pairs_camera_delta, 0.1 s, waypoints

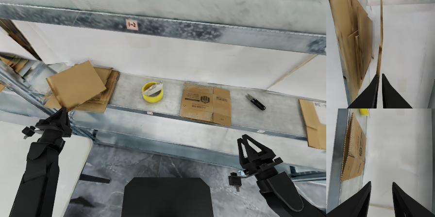R 251 99 453, -34 -81 49, -3 -50 -86, 33. L -381 7 556, 2 -85 52, -1 -52 -85, 6. Base. Camera 565, 0 -49 -87

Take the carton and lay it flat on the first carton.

R: position x=+0 y=+0 z=-1 rotation rx=+0.0 ry=+0.1 rz=+0.1 grip=+1 | L: position x=-2 y=-2 z=-3 grip=-6 | base forward=+0 left=+0 turn_left=+0.0
